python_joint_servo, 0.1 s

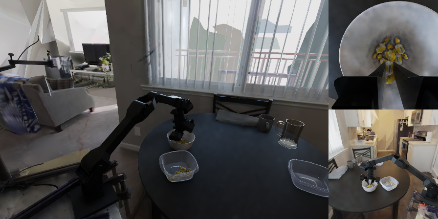R joints 14 148 124 -57 0 72, 517 129 61, 16 4 -99, -83 -53 -16, 12. Camera -36 -511 617, 52 75 -41, 83 -56 0
arm.servo_j([0.243, 2.585, 2.172, -0.988, -0.001, 1.253])
arm.gripper.move(0.012)

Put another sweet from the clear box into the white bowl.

arm.servo_j([0.261, 2.652, 2.239, -0.956, -0.001, 1.213])
arm.gripper.move(0.002)
